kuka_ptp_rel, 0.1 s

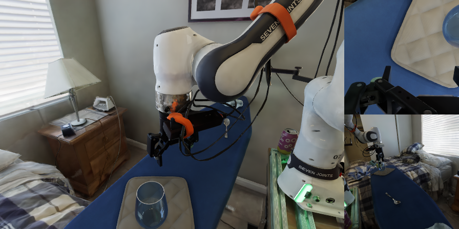R joints 8 -8 25 -143 3 136 66, 383 243 116, 1 0 -100, 58 81 0, 88. Camera 207 597 454, 41 -80 -43, -89 -45 -1

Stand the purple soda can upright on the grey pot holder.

PTP_REL {A1 -0.37, A2 -1.40, A3 -1.20, A4 -1.43, A5 0.56, A6 -0.17, A7 -1.04}
GRIP(87.8)
